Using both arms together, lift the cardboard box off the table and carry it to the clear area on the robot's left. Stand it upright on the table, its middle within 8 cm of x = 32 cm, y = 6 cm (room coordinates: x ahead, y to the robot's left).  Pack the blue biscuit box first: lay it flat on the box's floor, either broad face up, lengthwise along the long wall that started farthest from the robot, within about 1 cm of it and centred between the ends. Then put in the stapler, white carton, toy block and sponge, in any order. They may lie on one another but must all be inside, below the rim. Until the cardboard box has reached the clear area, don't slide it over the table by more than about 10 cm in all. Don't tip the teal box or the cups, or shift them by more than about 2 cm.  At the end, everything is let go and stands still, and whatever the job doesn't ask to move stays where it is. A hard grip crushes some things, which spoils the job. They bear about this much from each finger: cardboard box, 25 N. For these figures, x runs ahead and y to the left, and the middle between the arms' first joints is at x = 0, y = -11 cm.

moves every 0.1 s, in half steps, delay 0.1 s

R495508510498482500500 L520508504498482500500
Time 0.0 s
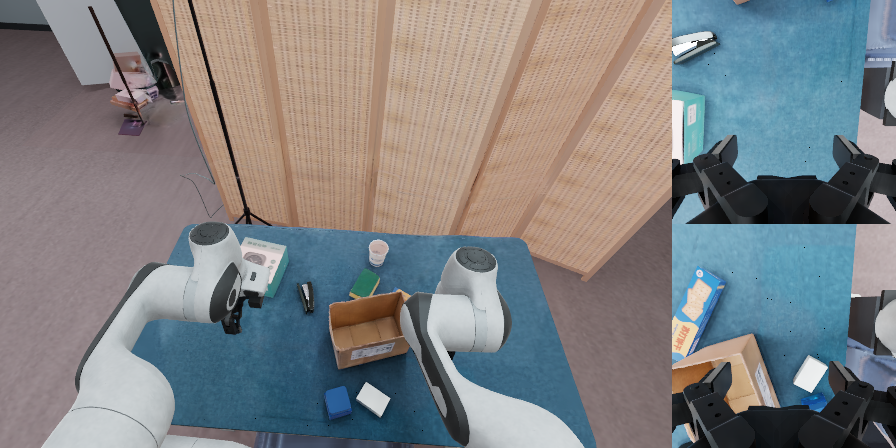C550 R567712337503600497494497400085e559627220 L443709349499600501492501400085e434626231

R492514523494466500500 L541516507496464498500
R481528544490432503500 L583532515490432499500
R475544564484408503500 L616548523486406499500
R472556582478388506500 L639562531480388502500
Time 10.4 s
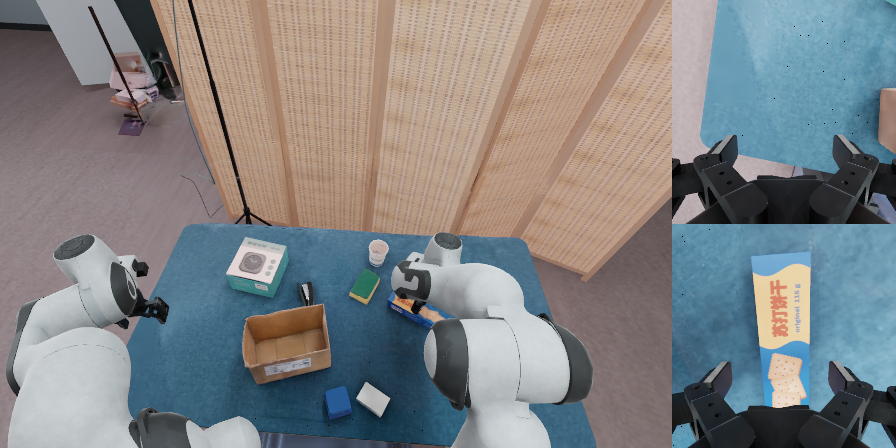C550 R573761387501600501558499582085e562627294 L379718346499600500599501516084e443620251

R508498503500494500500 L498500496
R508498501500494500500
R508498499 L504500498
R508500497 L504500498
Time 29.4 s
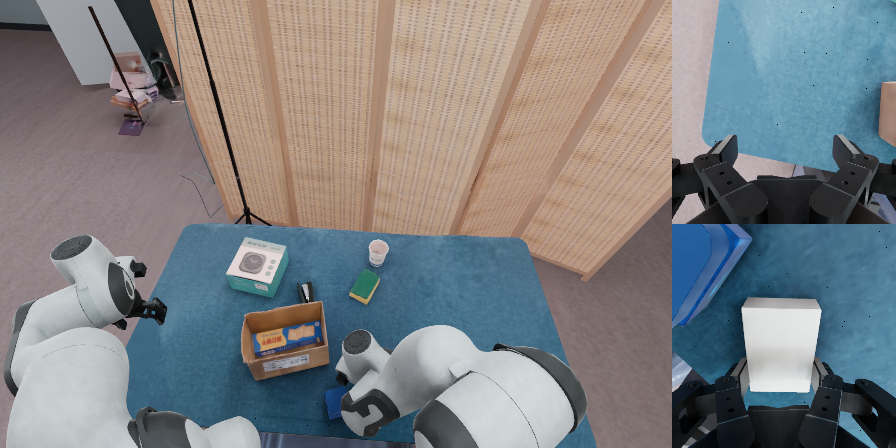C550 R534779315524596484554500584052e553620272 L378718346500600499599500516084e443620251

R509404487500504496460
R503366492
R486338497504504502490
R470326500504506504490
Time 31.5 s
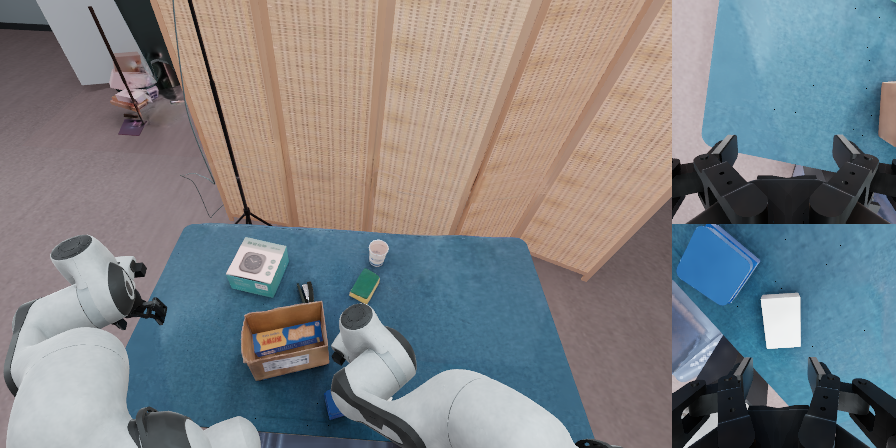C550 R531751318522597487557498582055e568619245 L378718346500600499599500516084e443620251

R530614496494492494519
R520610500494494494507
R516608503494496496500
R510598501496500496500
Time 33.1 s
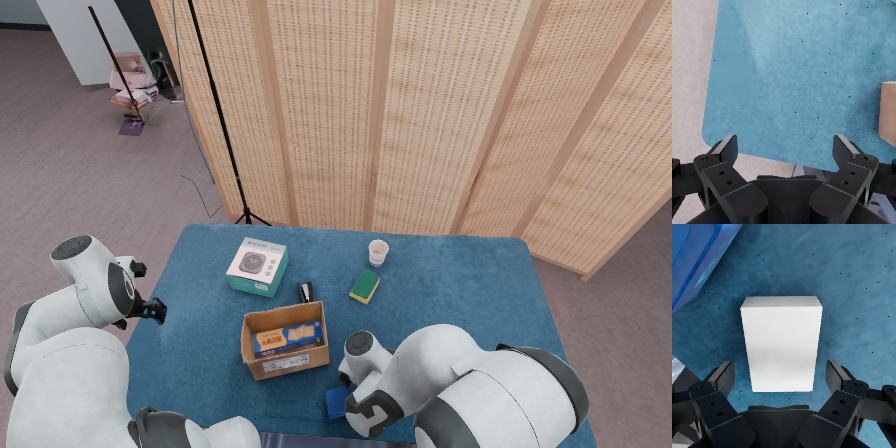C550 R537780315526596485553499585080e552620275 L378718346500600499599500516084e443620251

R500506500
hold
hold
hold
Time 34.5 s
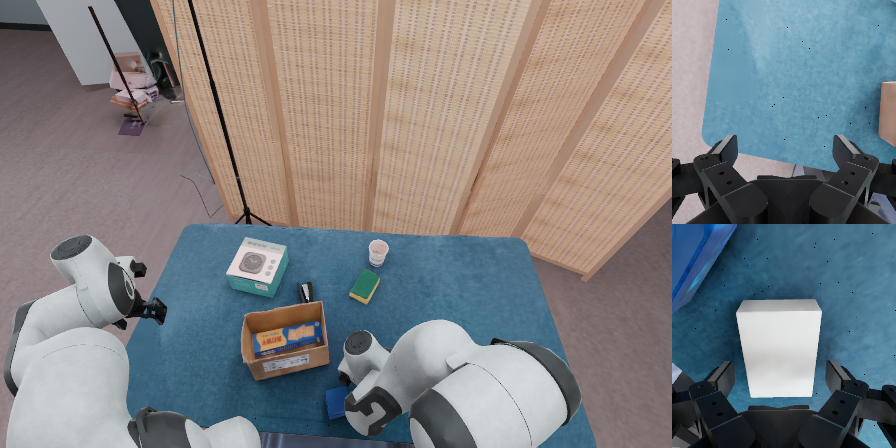C550 R537781316526595485554499584066e551621277 L378718346500600499599500516084e443620251

R500496500500500500460
R500496500500500500460
R500496498500500500460
R500496498500500500460
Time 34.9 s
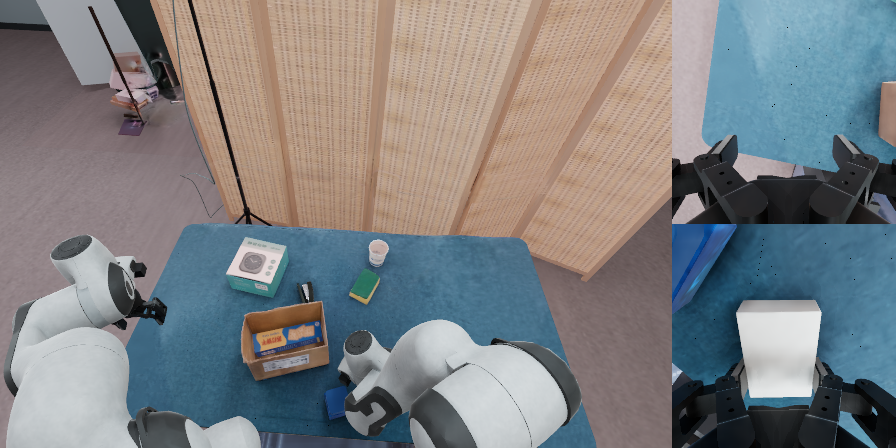C550 R537781316526595485554499584052e552621277 L378718346500600499599500516084e443620251

R500496498
R500498498
R502498498
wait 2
R502498496
R502500496
R502500496
R503470490
R507440485
R499406486
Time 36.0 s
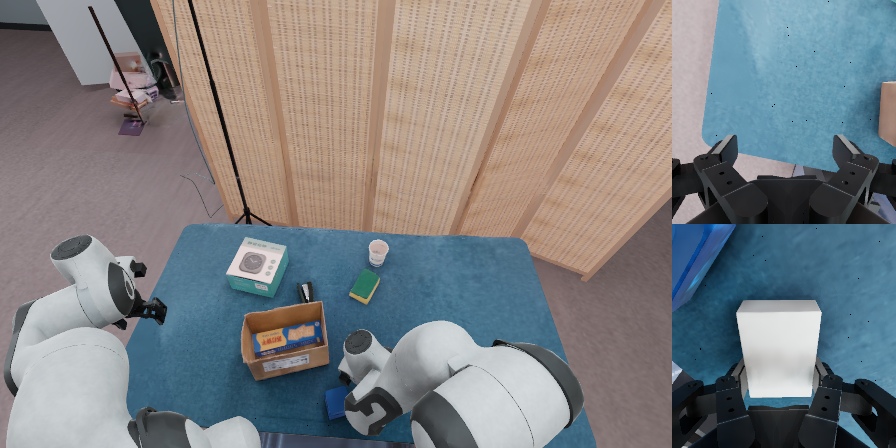C550 R538779316527595484554499584052e554620272 L378718346500600499599500516084e443620251

R489380489
R477390492504502506490
R469410494505502508490
R450414502503508508490
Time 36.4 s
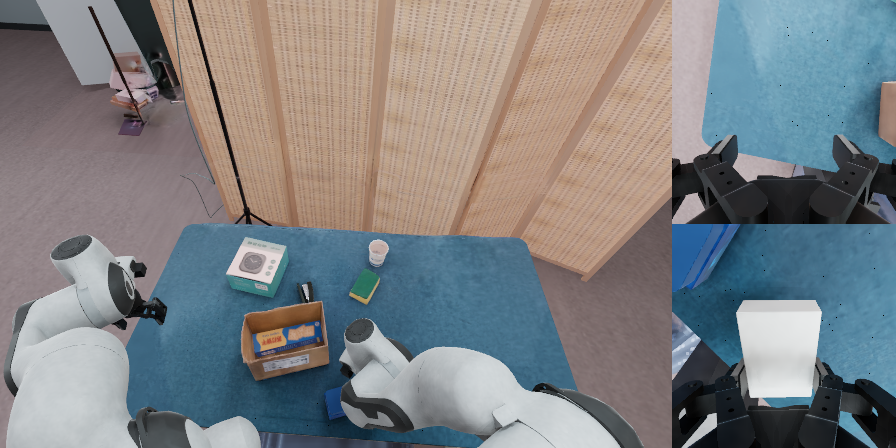C550 R537763317527595485555497583053e562618257 L378718346500600499599500516084e443620251

R433412509500512506490
R402392528498520504490
R377372544500526504490
R356366557500532504490
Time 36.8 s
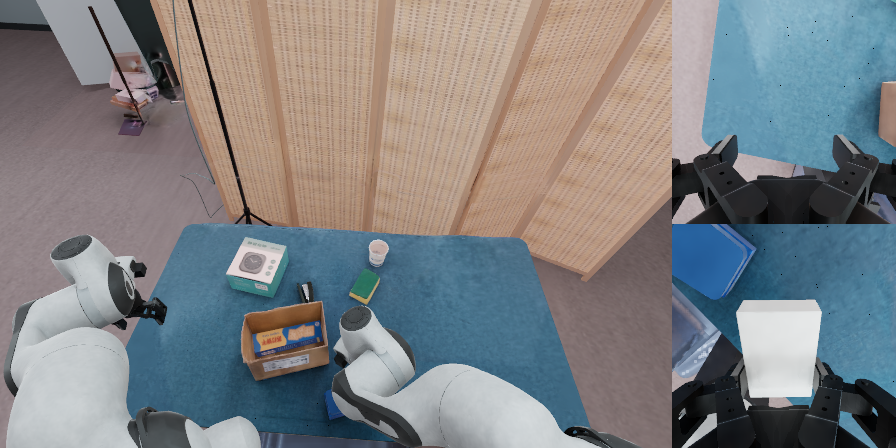C550 R529748319524596484562498578053e567619247 L378718346500600499599500516084e443620251

R342372563500536504490
R327402568496542502490
R313434575494546500490
R300480584490548499490
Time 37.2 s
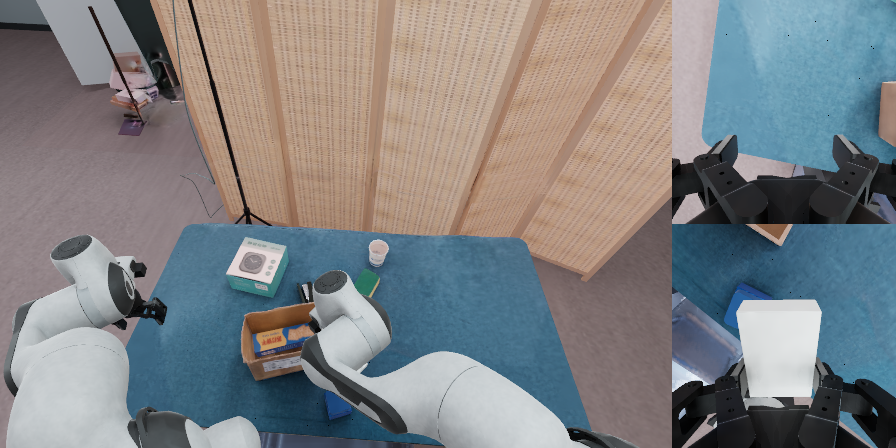C550 R509726328517597485576497565053e563619250 L378718346500600499599500516084e443620251

R288518591486548497490
R282544591484550497490
R282554591482550497490
R294558584484548497490
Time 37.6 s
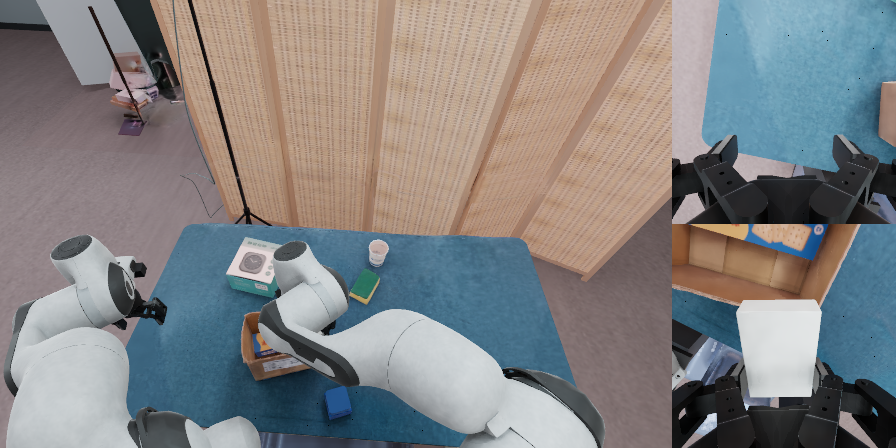C550 R486724338513597481588497547053e552619265 L378718346500600499599500516084e443620251

R307558577484544499490
R350558556486532499490
R390560535488524499490
R429548516490514501490
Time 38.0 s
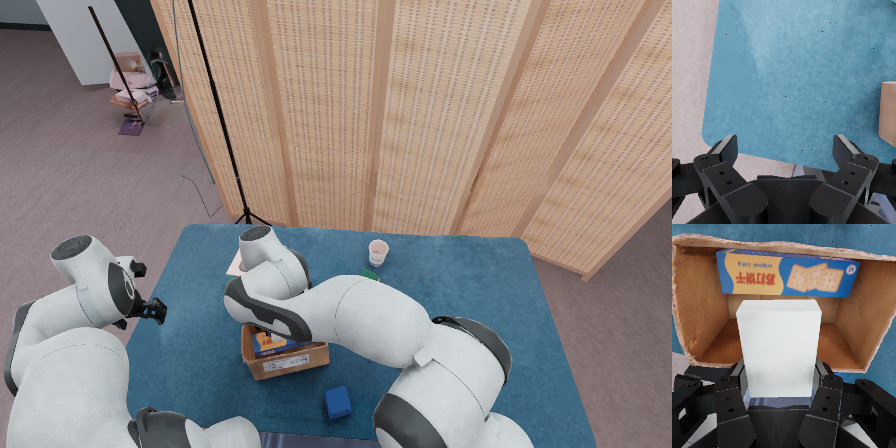C550 R462732350510596475596498528053e538626284 L378718346500600499599500516084e443620251

R452532504492510501490
R464520497492506503490
R465512495494506502490
R467514495494504502490
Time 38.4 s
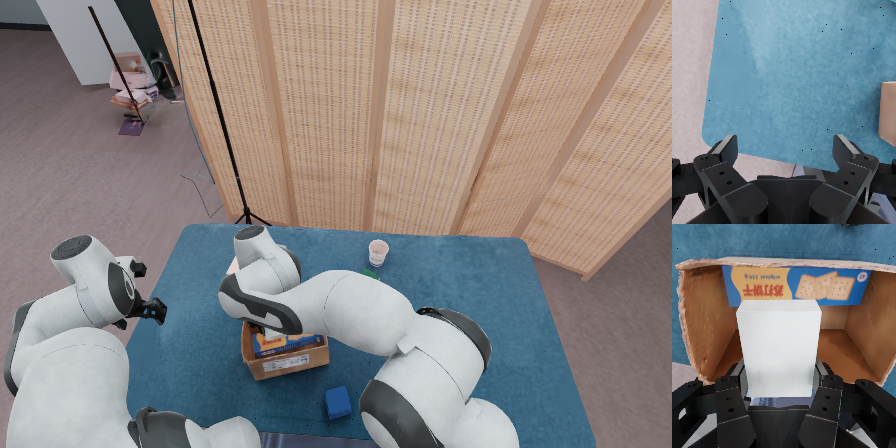C550 R460734351510596474597497526053e534629288 L378718346500600499599500516084e443620251

R469514492494504502490
R473516494494504500490
R480516498
R486514503
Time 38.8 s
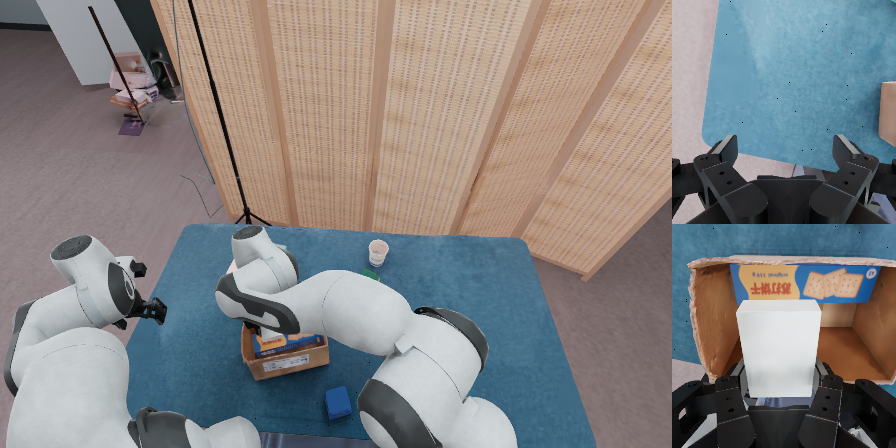C550 R457734350508596473597499524053e534630289 L378718346500600499599500516084e443620251

R494508504
hold
R502496502
R504492500
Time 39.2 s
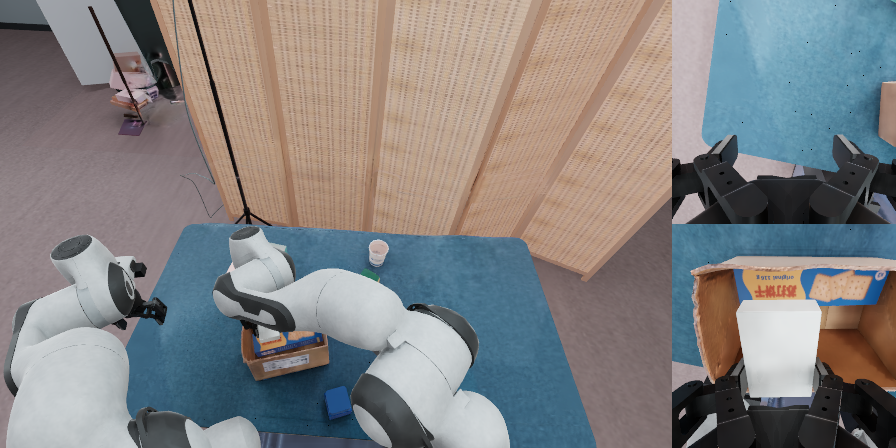C550 R456736351508595471597499524053e532632291 L378718346500600499599500516084e443620251

R504492500
R506494498
R506496498
R506496498
R506496498
R506496498
R506498498
R506498498
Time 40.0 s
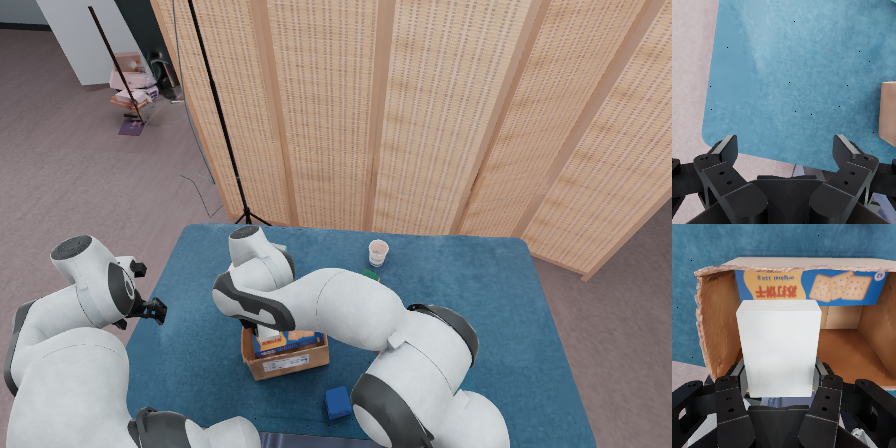C550 R455736351508595471597499524053e532632291 L378718346500600499599500516084e443620251

R506500498
R506502496
R506502496
R504504496
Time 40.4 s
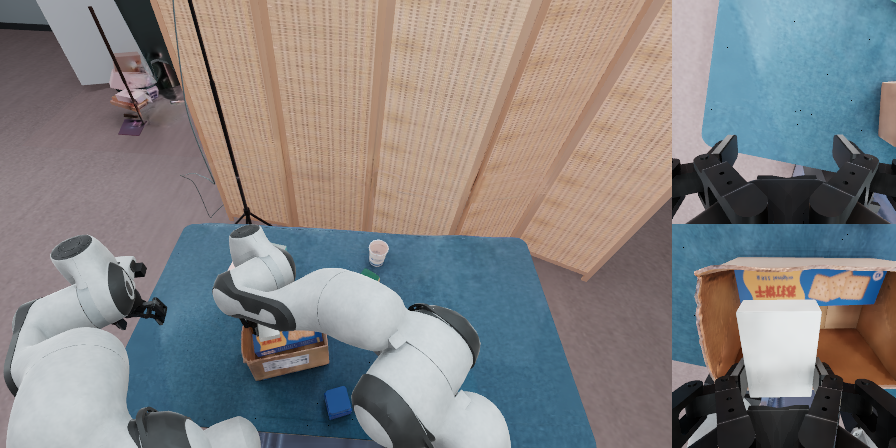C550 R456735351508595471597499524053e532631290 L378718346500600499599500516084e443620251

hold
hold
hold
hold
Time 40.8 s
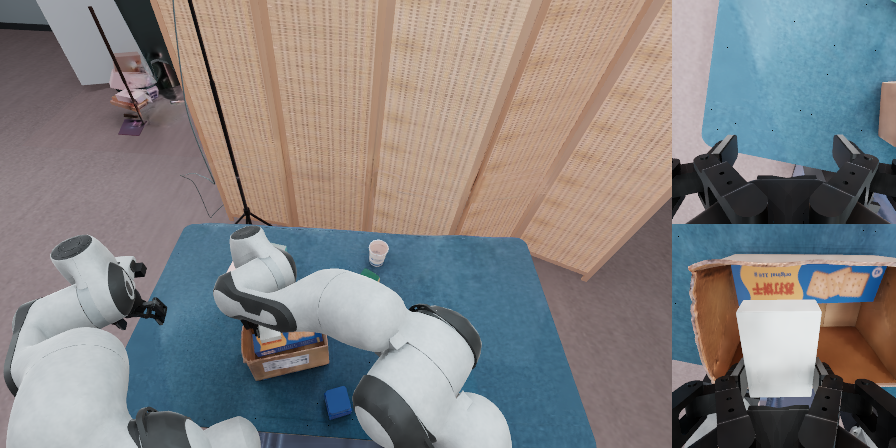C550 R457736350509595471597498524053e532631290 L378718346500600499599500516084e443620251

R496500502
R492528507508500503490
R489554509514502505490
R489588509512502503490
R492610505508500499490
R493622509
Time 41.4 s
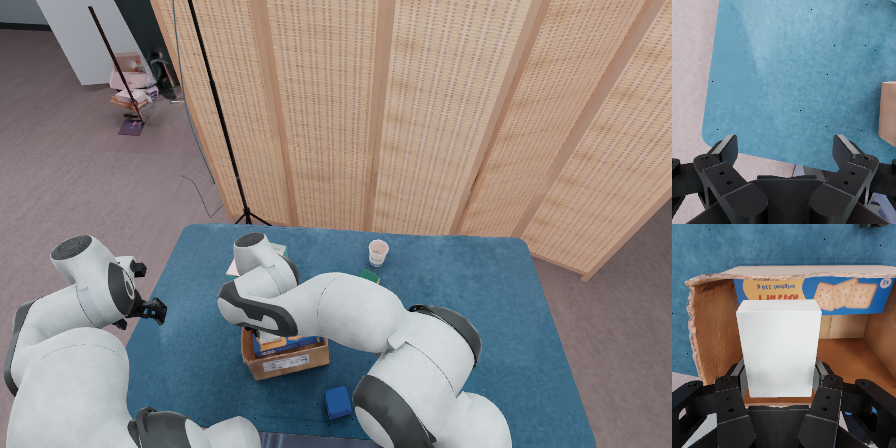C550 R456744351505597476598501522053e531632291 L378718346500600499599500516084e443620251

R487632515
R485624519
R484614521504496496490
R486588521504496496490
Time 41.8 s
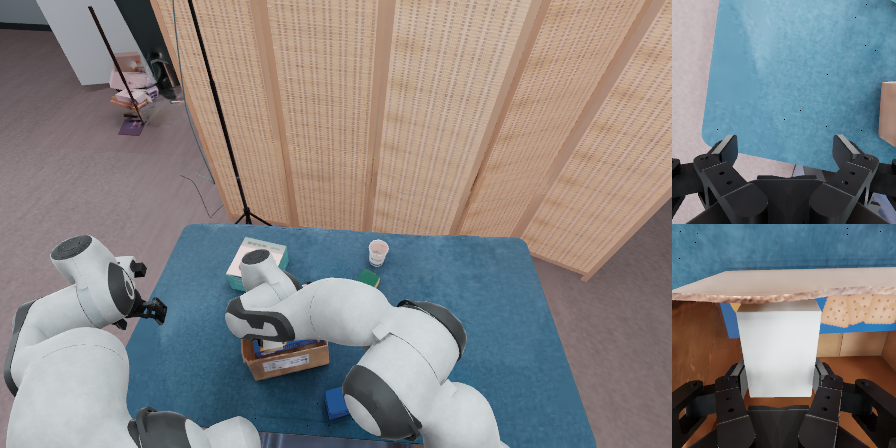C550 R456758351504597475598501520053e529635295 L378718346500600499599500516084e443620251

R486564521504494496490
R489536519504494496514
R493518517506494496514
R493510517506492496514
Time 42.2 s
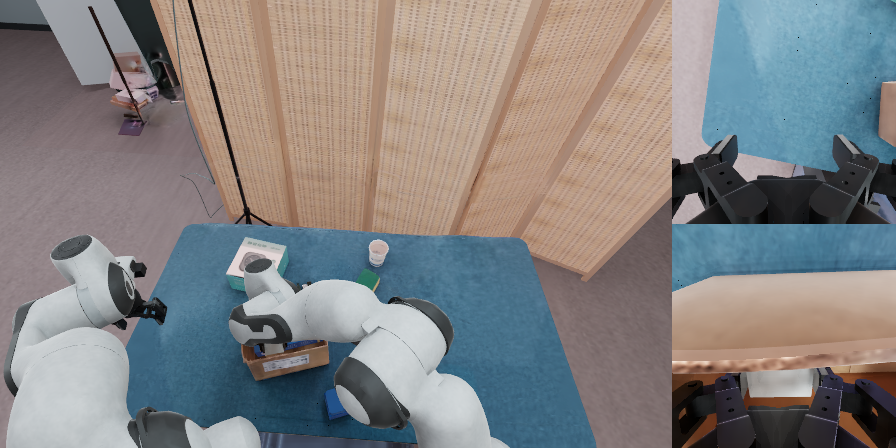C550 R455767351504597475598501519054e526639299 L378718346500600499599500516084e443620251

R495508514506492496512
R503478508506492496500
R510448501506494496500
R512406501506494496500
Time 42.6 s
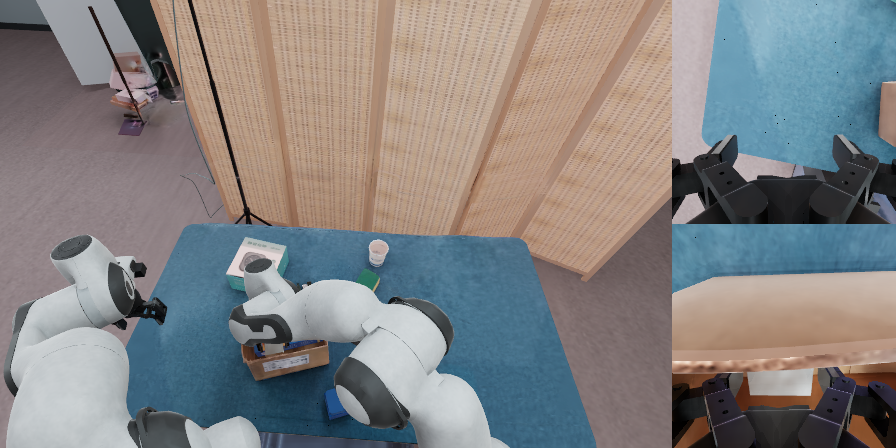C550 R455765351503597475598502520067e527638297 L378718346500600499599500516084e443620251

R516372501504494494500
R535356515506500494500
R551354532506506494500
R580384568509516491518
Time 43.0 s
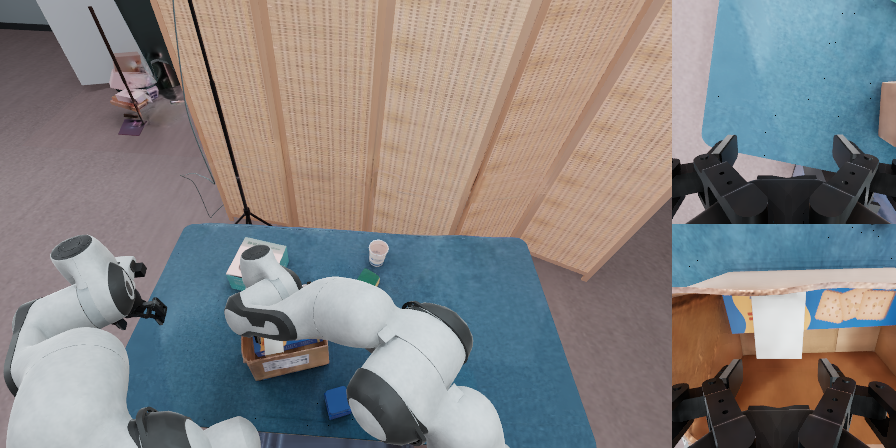C550 R457749352503597477598501520067e531633292 L378718346500600499599500516084e443620251

R606418594511524491518
R628458616513532489518
R642488625513534487507
R650512625513536487500
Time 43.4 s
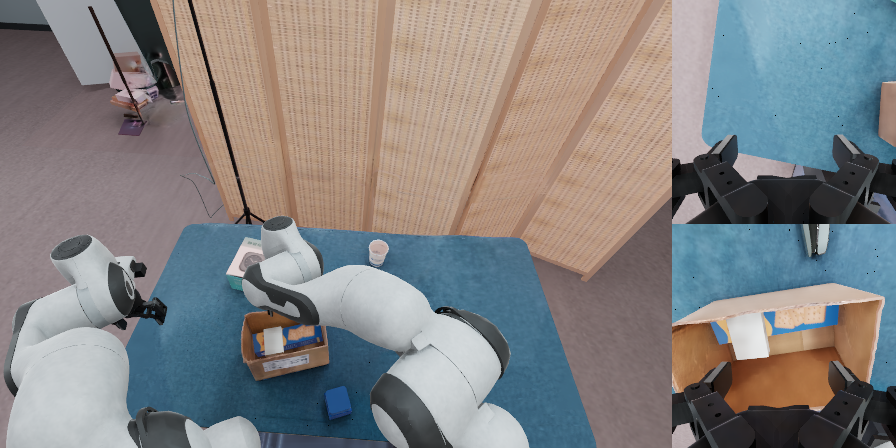C550 R471734365501598482600500505085e540627288 L378718346500600499599500516084e443620251

R648524623513536487500
R640542623515536489500
R634558624515534489500
R628580622515534491500
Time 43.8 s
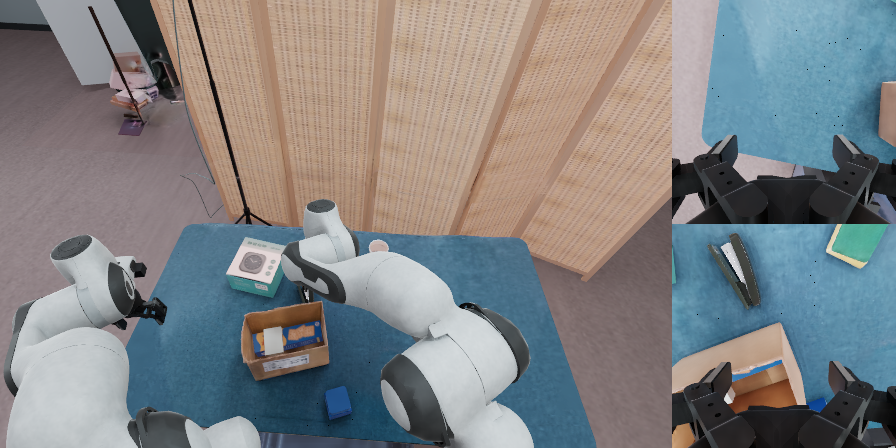C550 R497736385499599488598499481085e545628292 L378718346500600499599500516084e443620251

R624598623513532491500
R622610621513532491500
R620614619511530491500
R605614612509528491500
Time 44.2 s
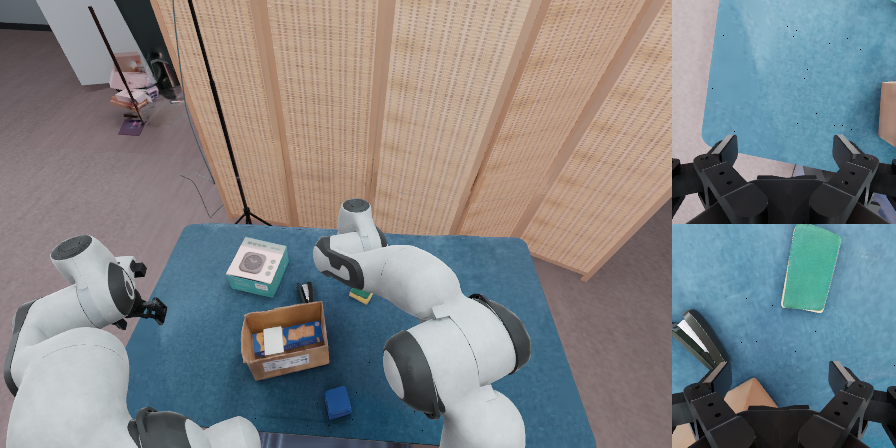C550 R517748401498600495593500463085e547632300 L378718346500600499599500516084e443620251

R589610607508524493500
R557594582506516496500
R528580556504510496500
R505554538
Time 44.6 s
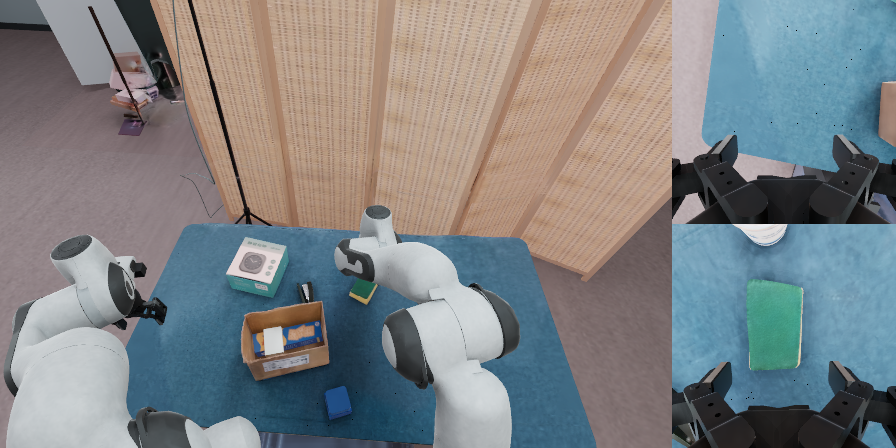C550 R531762410500600499588500452085e548638309 L378718346500600499599500516084e443620251

R492530527
R488514525
R488508525
R488510523
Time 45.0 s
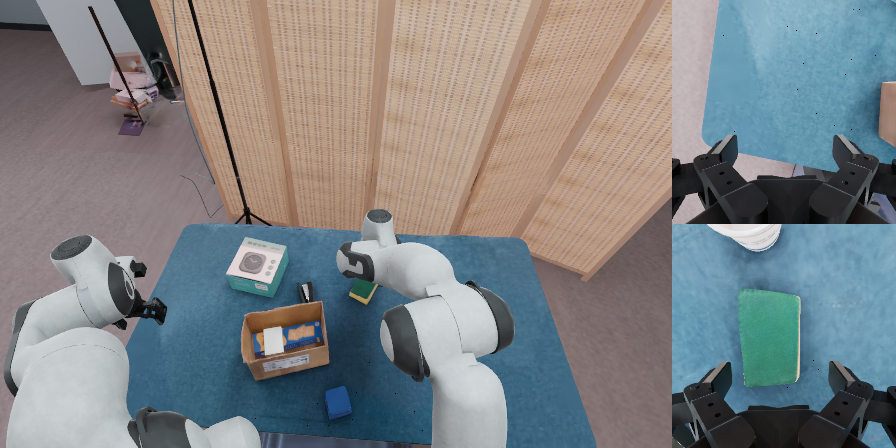C550 R531764411500600499587500451085e548640311 L378718346500600499599500516084e443620251

R489512519
R491514517
R495516512
R499512508
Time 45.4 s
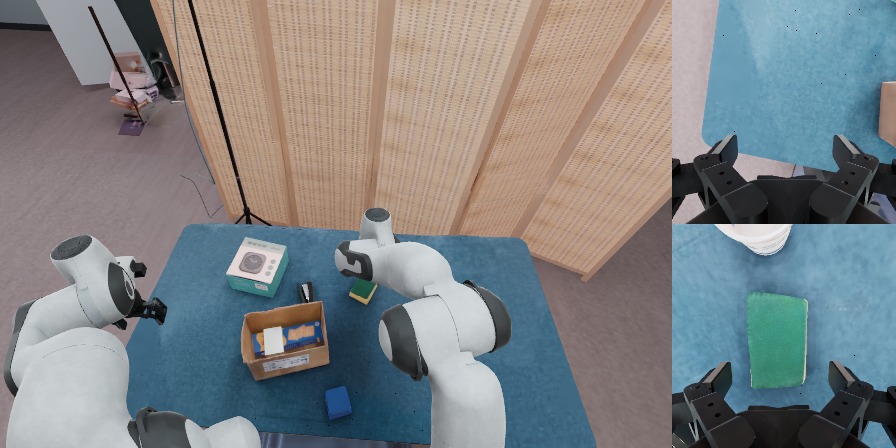C550 R530764413500600500588500452085e548641312 L378718346500600499599500516084e443620251

R504506504
R506500502
R506494498
R504492496
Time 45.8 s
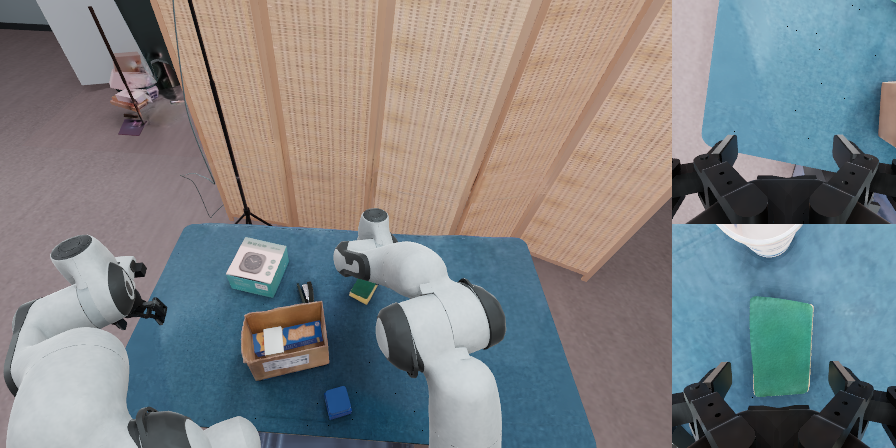C550 R530766414500600499587499452085e547643314 L378718346500600499599500516084e443620251

R502492494
R502494494
R502494494
R502494494
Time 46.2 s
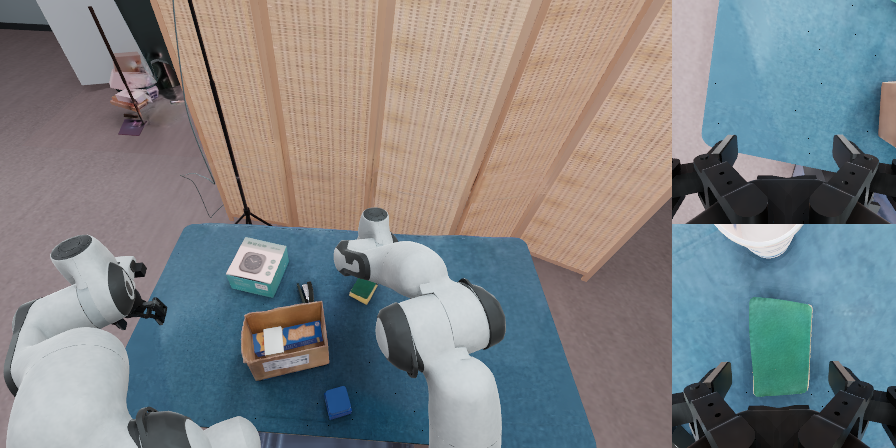C550 R530766414501600499588499452085e547643314 L378718346500600499599500516084e443620251

R504494496
R504494496
R502520500
R502548506500502500500
R503572508
R501590510
R499588516
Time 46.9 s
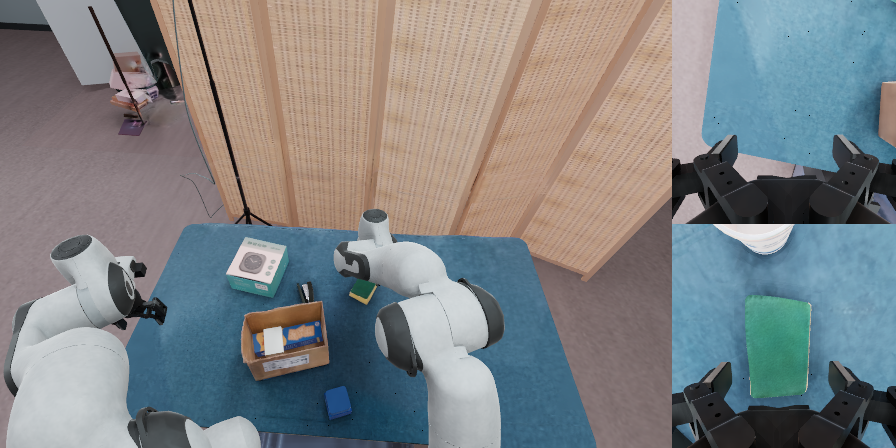C550 R530769413501600498587498451085e546644315 L378718346500600499599500516084e443620251

R498576520
R496552520
R496530520
R496516520504502504460
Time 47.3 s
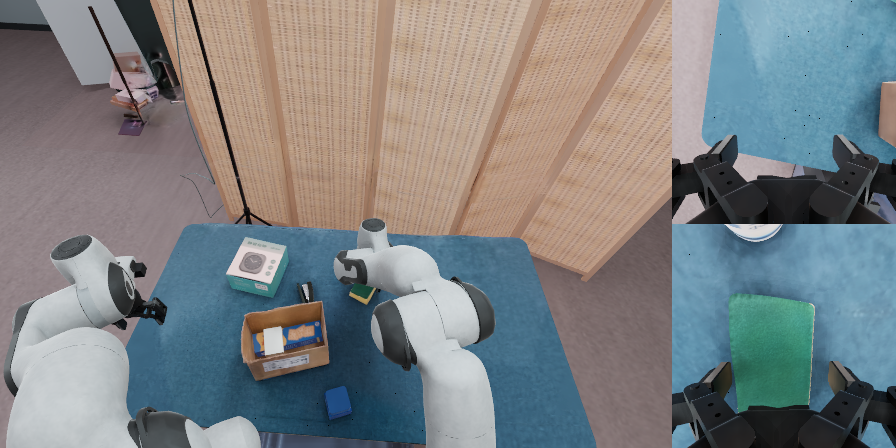C550 R531778413502600497587497452085e545648318 L378718346500600499599500516084e443620251

R495510518504502504460
R495510514504502504460
R497512510504502504460
R497512508504502504460
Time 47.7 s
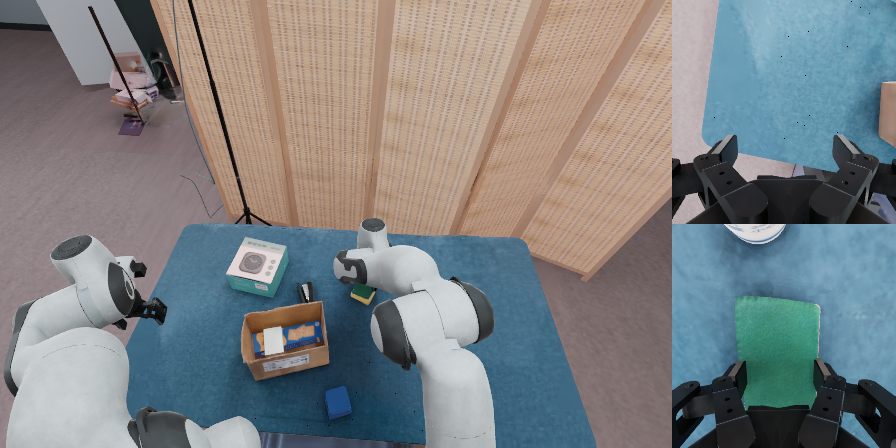C550 R531778413502600497587497452056e545649318 L378718346500600499599500516084e443620251

R496510506504502504460
R496484498504500504460
R497458492
R484416481504496504490
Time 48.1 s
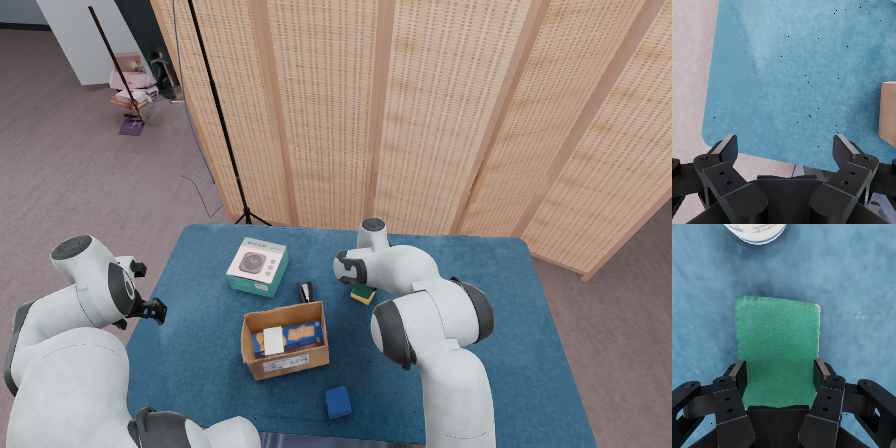C550 R530777414502600498587498452055e546647317 L378718346500600499599500516084e443620251

R471380466502492502490
R452356446500486502490
R434348431500482502490
R423350418500480502490
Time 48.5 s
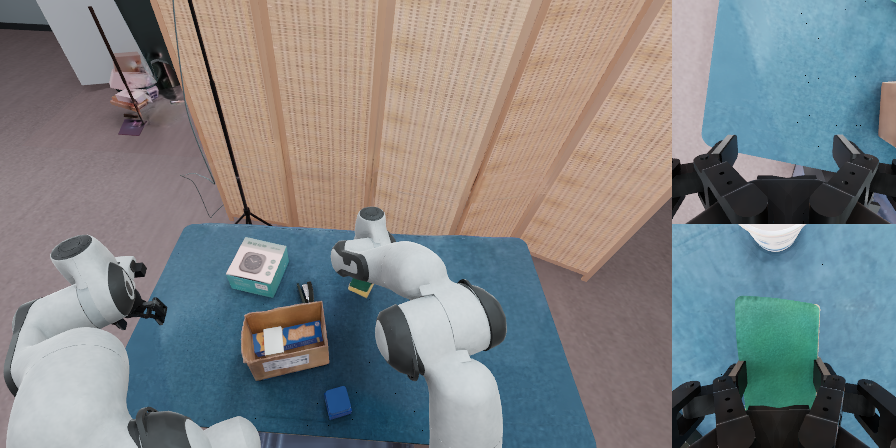C550 R526761412501600499589498455055e546641311 L378718346500600499599500516084e443620251

R419358410500476502490
R414372404500474500490
R410382403502472500490
R398410398502468500490
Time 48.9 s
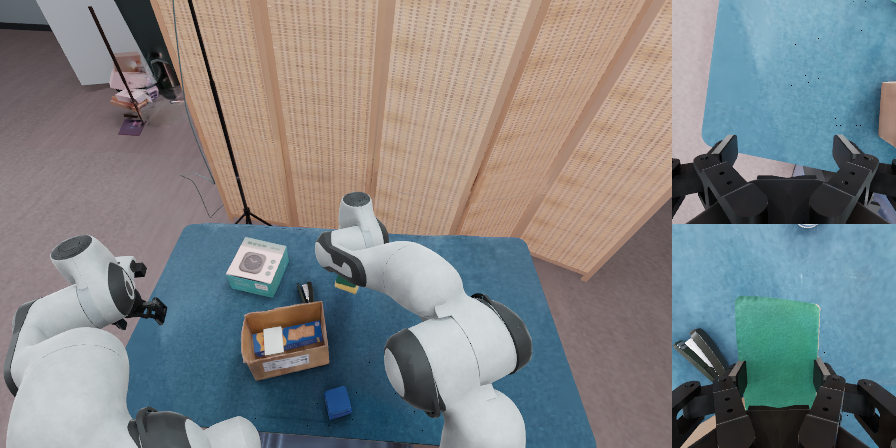C550 R513738401501600499594499466055e547630296 L378718346500600499599500516084e443620251

R387432393502464500490
R377468387500462500490
R371496386500460500490
R370516384500458500490
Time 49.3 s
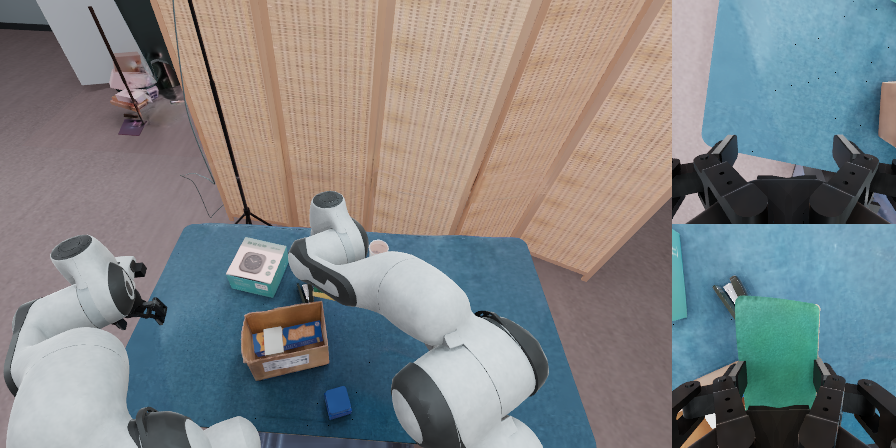C550 R494725386500600499598499482055e547625285 L378718346500600499599500516084e443620251

R372524384502456498490
R373526388502456500490
R373524390504456502490
R382526403504460504490
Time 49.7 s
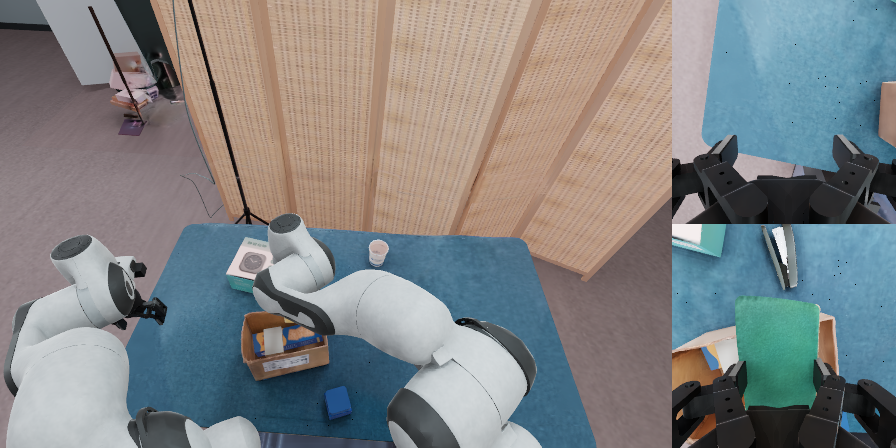C550 R473728367502600497600498503055e543624281 L378718346500600499599500516084e443620251

R391530414504462504490
R423538440504472504490
R449546464504480504490
R473542490502488504490
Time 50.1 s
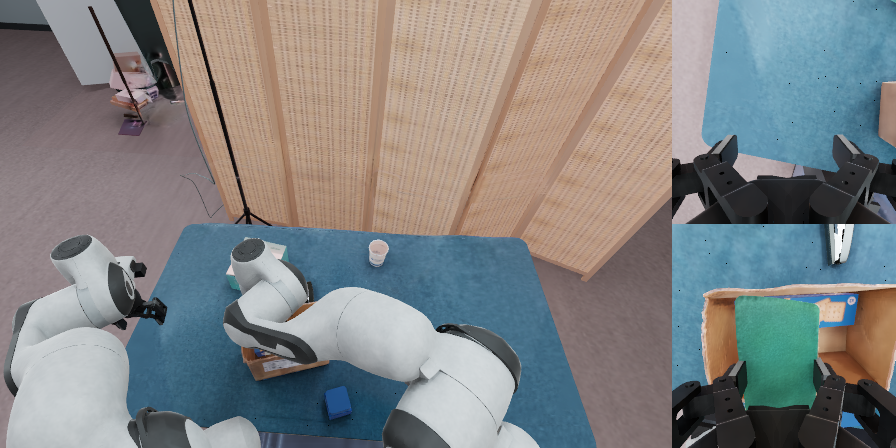C550 R457730352503600499598498520055e540624279 L378718346500600499599500516084e443620251

R486536505502492504490
R489526511502494504490
R489520511502494504490
R489516509502494504490
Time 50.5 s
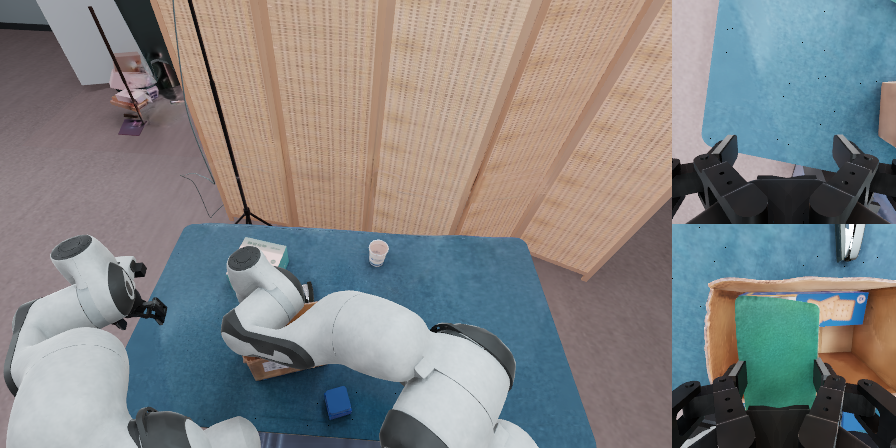C550 R456732351503600499598497521055e539624279 L378718346500600499599500516084e443620251

R489516509500494504490
R491516507
R494514504
R496508502
